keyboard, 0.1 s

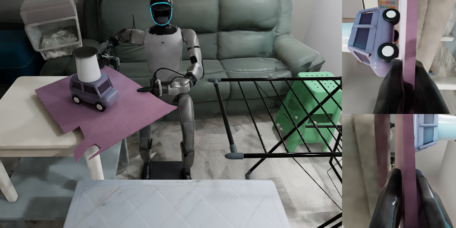R -364 737 1290, 9 -4 -99, 0 -100 5, 9. L -140 740 1083, -98 -2 -20, -2 100 1, 8. Camera 1651, 1 63 78, 100 -1 0

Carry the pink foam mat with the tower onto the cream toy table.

R> f2 x9 L> f3 x8
